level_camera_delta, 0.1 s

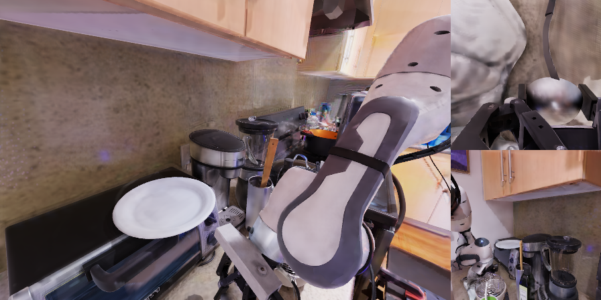R 13 454 247, -46 86 -22, -57 -10 81, 56. Camera 486, 1 34 94, 100 -2 0

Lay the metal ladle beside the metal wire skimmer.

R499504501502500501460
